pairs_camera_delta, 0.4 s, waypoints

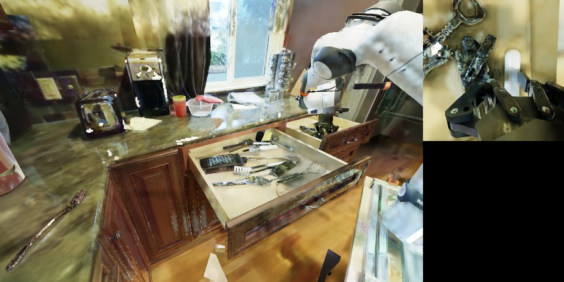R 698 -16 969, 25 90 36, 32 28 -91, 42. Camera 336, -3 -88 -48

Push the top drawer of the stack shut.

position x=-114 y=-80 z=-63 rotation rx=-0.3 ry=-9.5 rz=+18.3 grip=-1
